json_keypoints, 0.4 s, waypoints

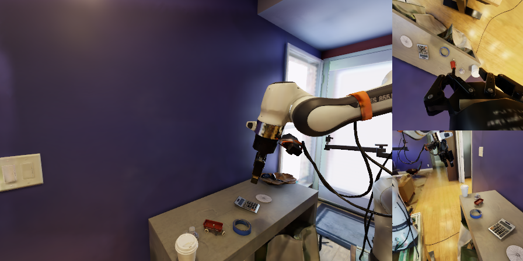R 378 180 383, 23 -4 -97, -31 94 -12, 73. Camera 135 740 636, 70 -71 -13, -71 -70 -1
{"arm": {"points": [350.4, 184.7, 499.8, 392.5, 135.4, 388.6, 363.9, 223.6, 377.8]}}

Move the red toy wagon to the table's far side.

{"arm": {"points": [478.5, 166.1, 379.9, 510.4, 120.1, 263.7, 476.8, 207.8, 257.9]}}
